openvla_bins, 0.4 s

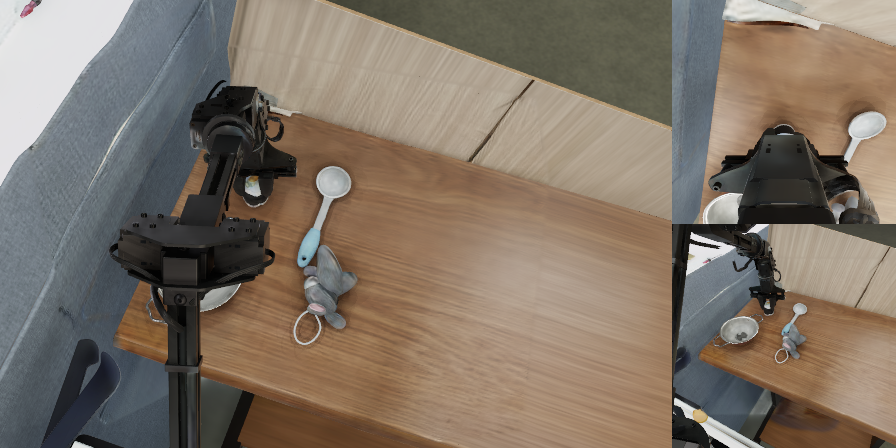R -94 -47 985, 1 45 89, 100 4 -3, 21. Camera 894, 0 -43 -90

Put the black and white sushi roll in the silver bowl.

108 151 82 130 122 115 0
